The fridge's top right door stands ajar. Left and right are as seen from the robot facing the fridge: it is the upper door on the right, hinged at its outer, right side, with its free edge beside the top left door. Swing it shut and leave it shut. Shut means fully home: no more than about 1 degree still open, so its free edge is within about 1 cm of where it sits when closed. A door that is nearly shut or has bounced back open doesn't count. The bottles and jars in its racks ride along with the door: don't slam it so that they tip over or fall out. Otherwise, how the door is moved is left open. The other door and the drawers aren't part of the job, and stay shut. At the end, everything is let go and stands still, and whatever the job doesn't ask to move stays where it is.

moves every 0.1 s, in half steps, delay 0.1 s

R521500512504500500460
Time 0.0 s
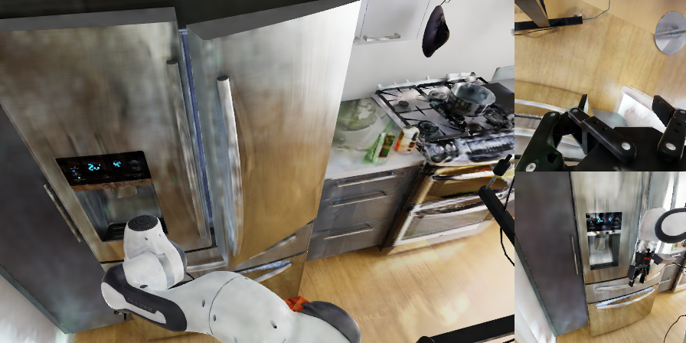C545 R419743342481596480416473452087e522649282

R542500527508502499460
R582498550516504499460
R616496565522504498460
R642494573528504500460
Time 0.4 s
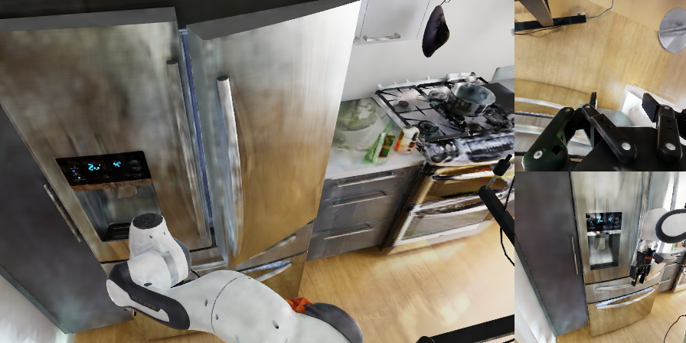C545 R424744347482597483415476453060e523650281

R654492572532504499460
R660492569532504501460
R662492565532502501464
R662494565532502501474
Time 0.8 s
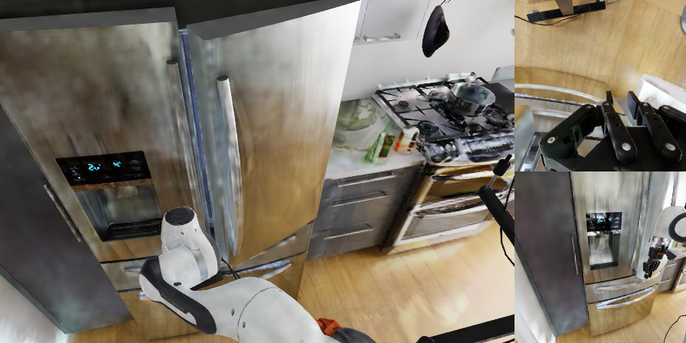C545 R445743359483599496413483454021e531652272

R660496565532502501483
R658496566532502501493
R654496568532502501500
R650496570532502501500
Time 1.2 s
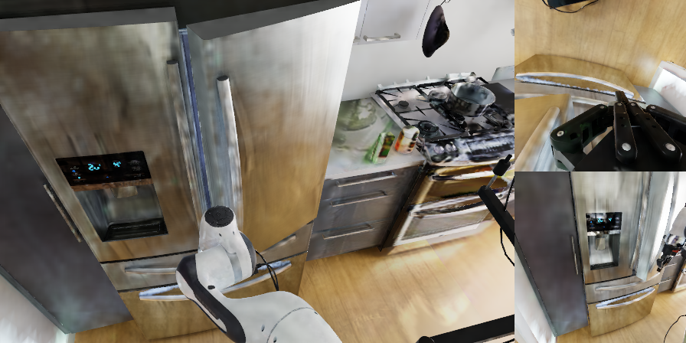C545 R469742371484598510411490455000e537656262

R648496572534502503500
R645496577537502505500
R641498581539502505500
R635498587539500507500
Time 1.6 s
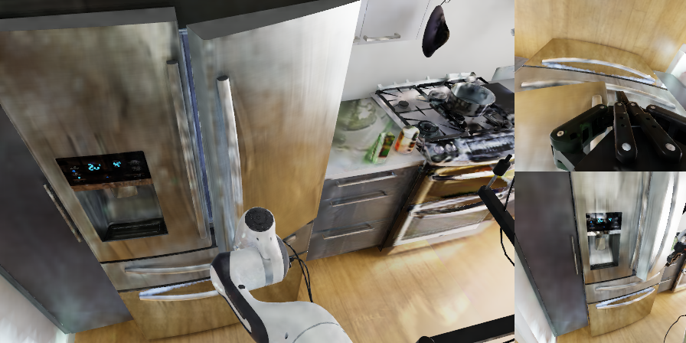C545 R491742384483595526410496457000e538659255

R628496594539500509500
R615496605535498509500
R606500618533498509500
R581502628527496508500
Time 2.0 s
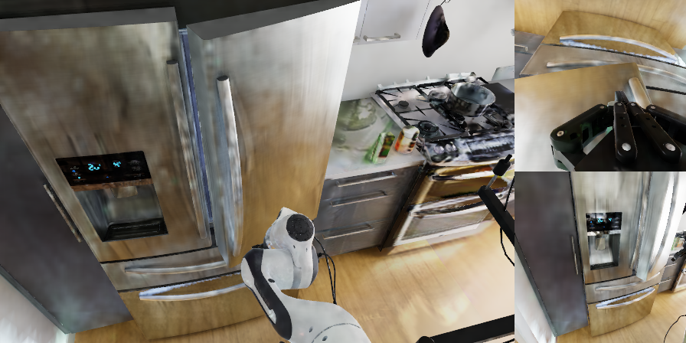C545 R511741398478587543409498459000e540660256

R555502638523496506500
R523498637518496505500
R503498634516496503500
R489498615512496501500
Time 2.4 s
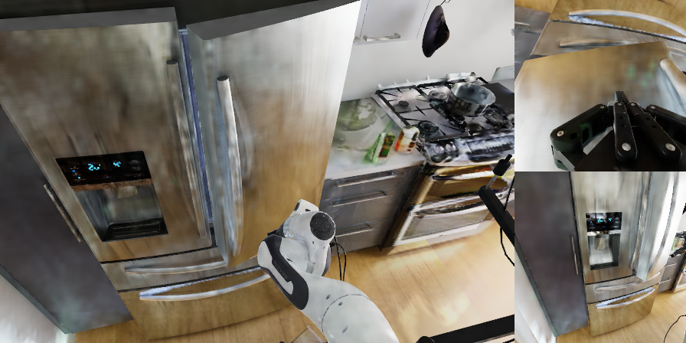C545 R520741415474580553409498459000e544656269

R484498598510498499500
R486496573506498498500
R491494557
R493492543
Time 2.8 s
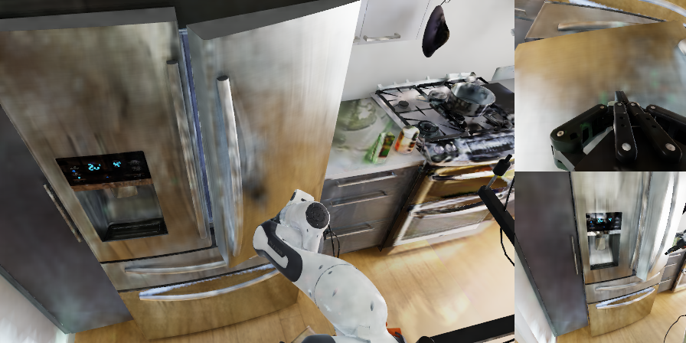C545 R517741426473579556409498458000e543653282

R495492535
R492490531
R492490529
R490490529
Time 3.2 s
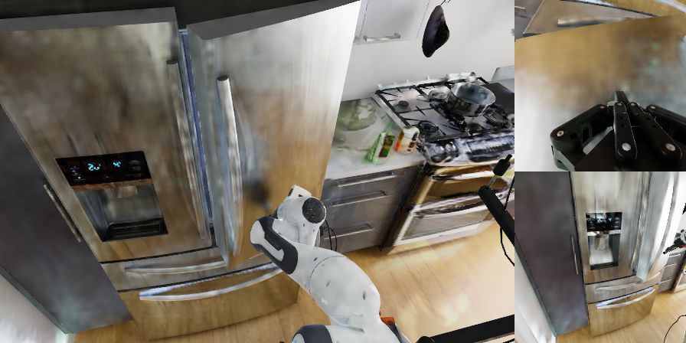C545 R515741429473579555409499458000e542653286

R490490529
R483490534
R475490540
R468490551
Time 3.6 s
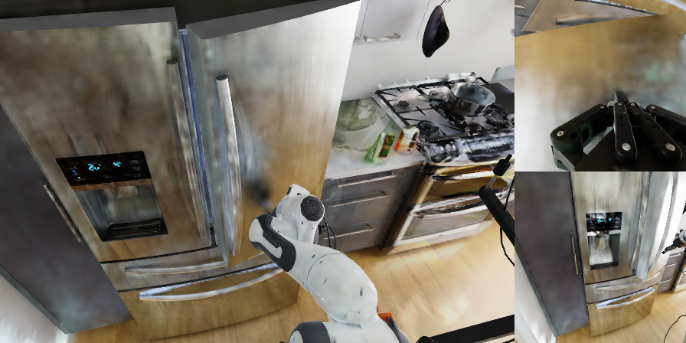C545 R514741431473579555409499458000e541652287

R460490557
R457490564506498498500
R457490568506498498500
R461490565506498498500
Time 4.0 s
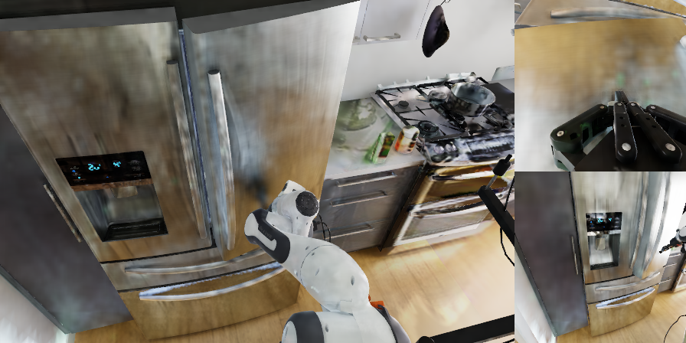C545 R510741435472579555409498458000e539652292

R467488561506498498500
R474488552506500496500
R481486544506500496500
R489486537506500498500
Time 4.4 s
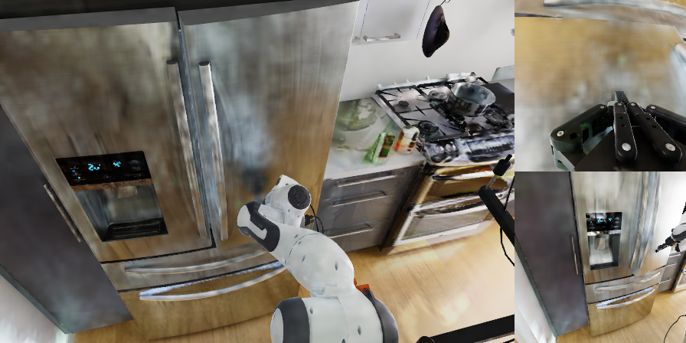C545 R505741441472579555409498458000e535651298

R495486533
R496486530
R496484528
R496482530
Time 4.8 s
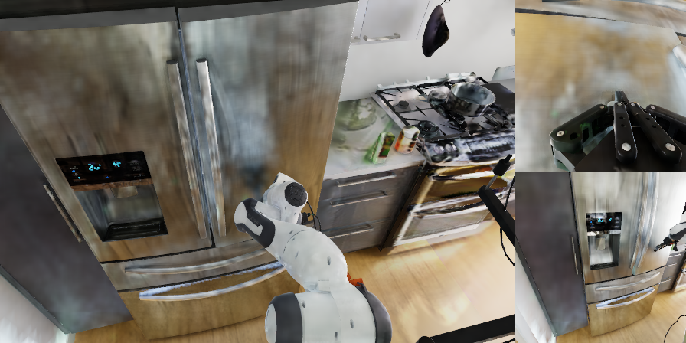C545 R504741443473579555409498458000e532651300

R496482530506498498500
R497480532506498498500
R497480534
R498480530
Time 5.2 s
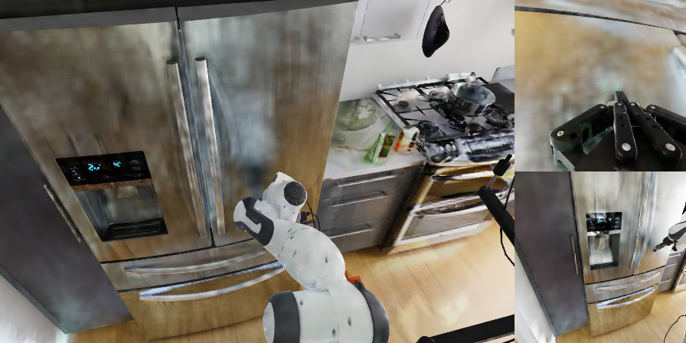C545 R503741444472579555409498458000e532651301

R498480528
R500500500500500500500
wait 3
R505494486498500498500
R510488471
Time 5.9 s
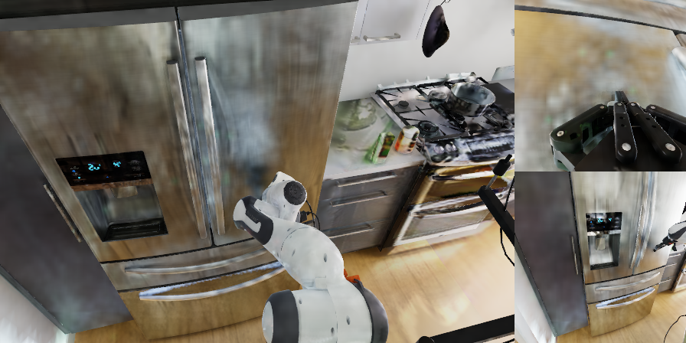C545 R503741444473579555409498458000e531651301

R516476447494500496540
R518464426492498497540
R519456414492498497540
R521450408492498499540
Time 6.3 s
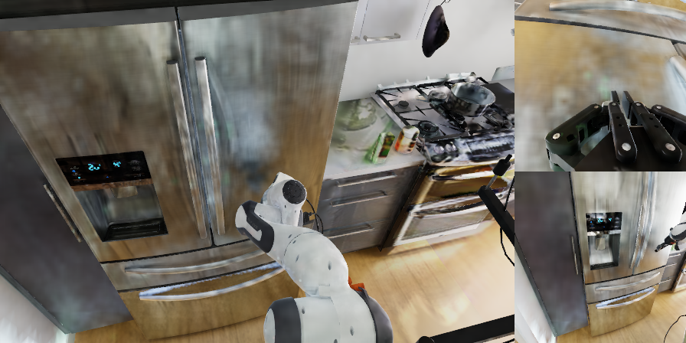C545 R506740439476582552409501458016e533651296

R515456416494498500540
R512464429496498500540
R504476450498500500540
R499486466498500500539
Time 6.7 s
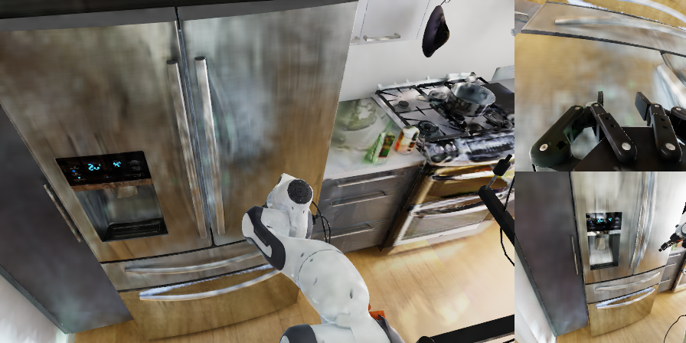C545 R509734430477584550410500457053e537651286

R496494476498500500530
R497496484500500500520
R499496486500500500512
R501496488
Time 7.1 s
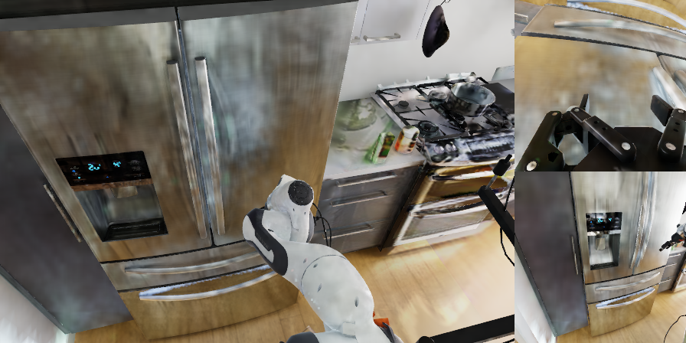C545 R509733428477584549410500457086e538652283

R501494488
R499496490
R500496494
hold
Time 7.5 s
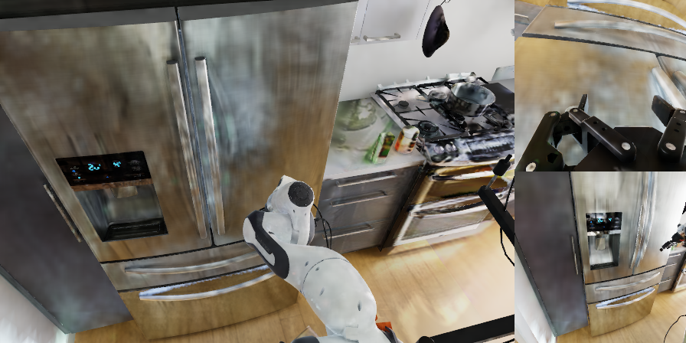C545 R509733426477584549410500457087e539652282

hold
hold
hold
hold
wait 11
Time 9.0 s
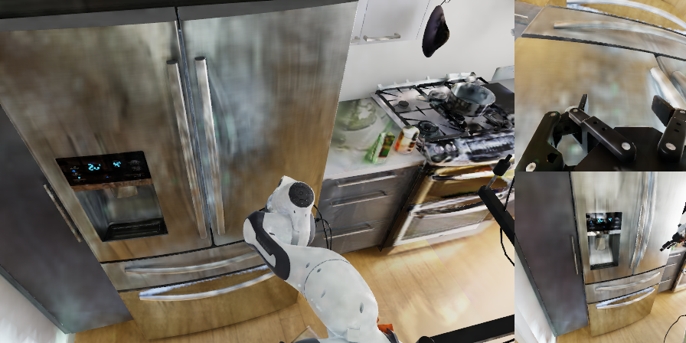C545 R509733426477584549410500457087e540652281

hold
hold
hold
hold
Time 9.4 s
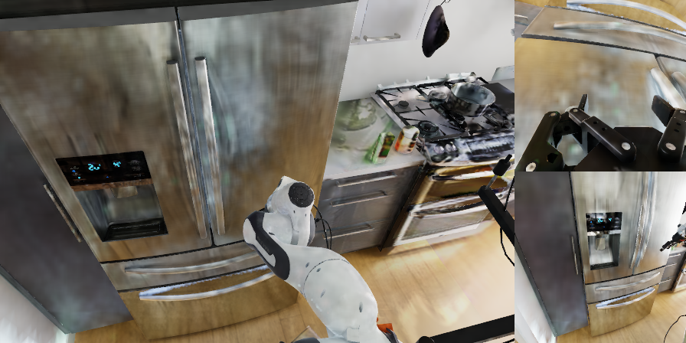C545 R509733426477584549410500457087e539652281

hold
hold
hold
hold
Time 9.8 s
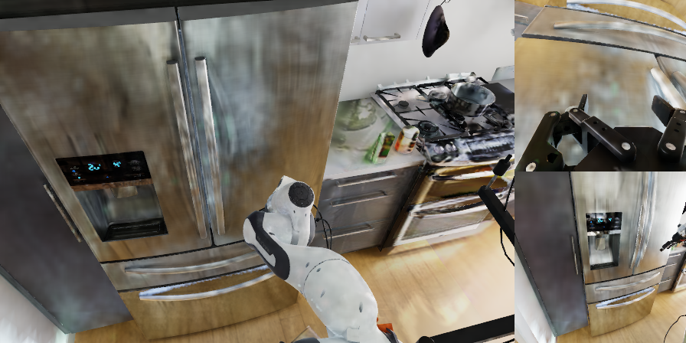C545 R509733426477584549410500457087e539652281

done
